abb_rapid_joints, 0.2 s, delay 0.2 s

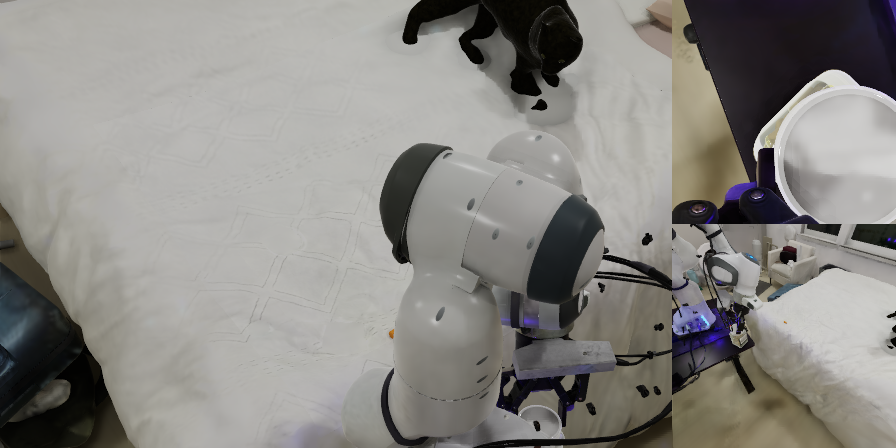R joints -52 -10 -5 -165 -20 139 -21, 130 -248 183, -29 8 -95, 32 95 -1, 67. Camera -607 420 1454, 67 -31 -68, -42 -91 0
MoveAbsJ [-51.9,-10.4,-4.7,-165.4,-19.9,139.4,-21.4], vmax, fine, tool0;
g_MoveTo 67.2;

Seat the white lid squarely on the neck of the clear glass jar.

MoveAbsJ [-53.0,-8.4,-6.7,-163.1,-11.5,137.2,-12.8], vmax, fine, tool0;
g_MoveTo 27.2;
